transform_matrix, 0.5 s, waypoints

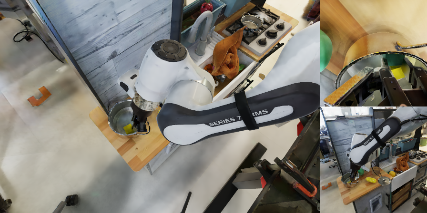R 729 337 41, 15 29 -95, -82 57 5, 28. Camera 508 423 616, 33 -30 -90, -67 -74 0
matrix: -0.556 -0.818 0.146 0.729 -0.767 0.573 0.289 0.337 -0.320 0.049 -0.946 0.041; gripper: 0.028

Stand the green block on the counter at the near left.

matrix: -0.552 -0.821 0.148 0.727 -0.773 0.570 0.278 0.335 -0.313 0.038 -0.949 0.096; gripper: 0.000
